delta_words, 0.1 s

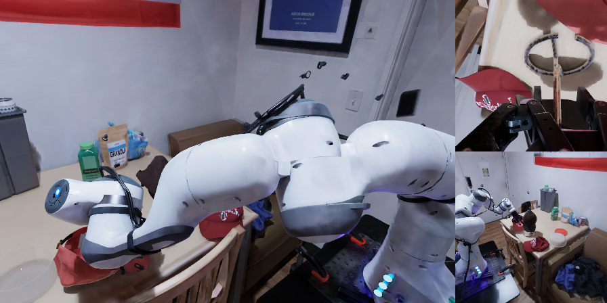R -208 568 627, 31 74 60, -91 5 41, 43. Camera 691, 3 43 90, 100 -7 0

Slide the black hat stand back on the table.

R left 2 down 3 away 13 tipaway 1 cw 5 tipleft 3 close 1
